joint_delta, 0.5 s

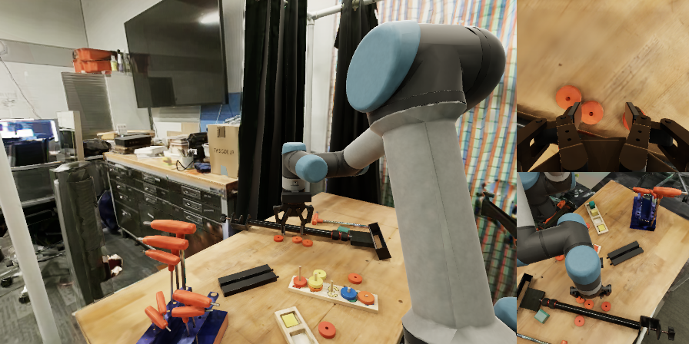R joints -212 -68 102 -123 -90 -166, 566 -190 56, 0 0 -100, 72 70 0, 52. Camera 84 462 465, 68 -69 -24, -71 -70 -2

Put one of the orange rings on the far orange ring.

R449460556481500299499
